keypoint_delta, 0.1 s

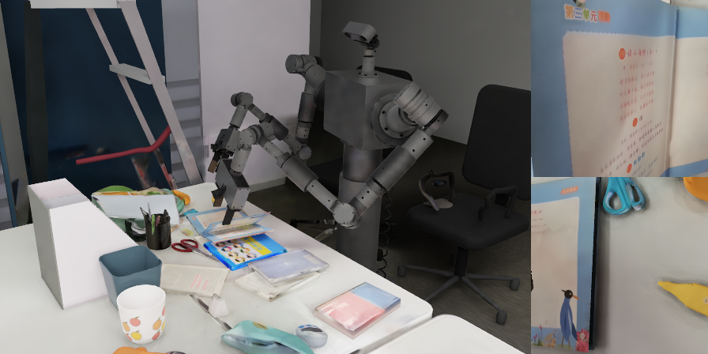R -190 699 1999, -39 81 -43, -40 27 88, 78. L -139 724 1653, -29 92 25, -38 -36 85, 78. Camera 846, 0 34 94, 100 0 0

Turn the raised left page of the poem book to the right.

R498497489505498498505502496 L498493505499498501499499502
